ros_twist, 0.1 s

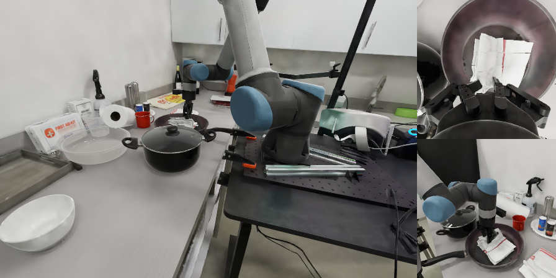R 464 -312 87, -2 14 -99, 11 -98 -14, 29. Camera 140 558 444, 20 -87 -46, -97 -25 6

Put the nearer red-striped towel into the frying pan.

twist: {linear: {x: -0.003, y: -0.011, z: -0.002}, angular: {x: 0.03, y: 0.00, z: 0.04}}
gripper: {position: 0.000}
